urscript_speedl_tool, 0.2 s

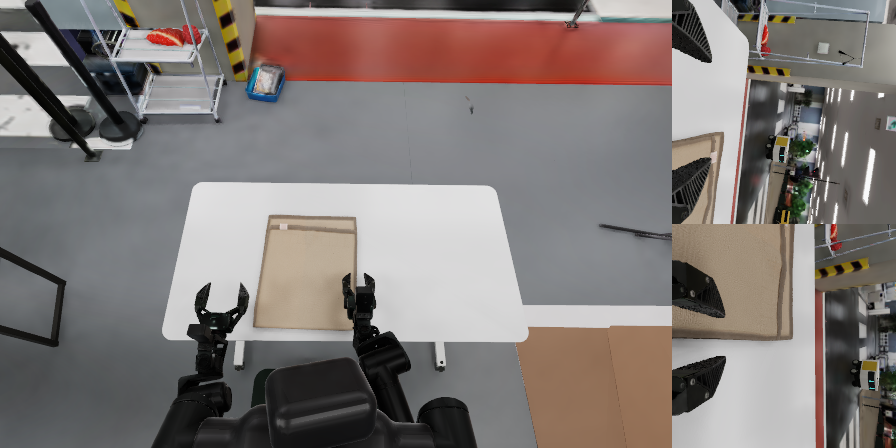R 93 1159 400, -1 45 89, 100 1 0, 43. L -314 1080 364, 4 3 100, 99 -12 -4, 95. Camera 1214, 2 89 45, 100 -2 0

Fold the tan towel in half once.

speedl(in_tool([-0.023, 0.000, 0.016, -0.06, -0.17, 0.00]), a=5) # right
rq_move(139) # right
speedl(in_tool([0.000, 0.000, 0.000, 0.00, 0.00, 0.00]), a=5) # left
rq_move(0) # left
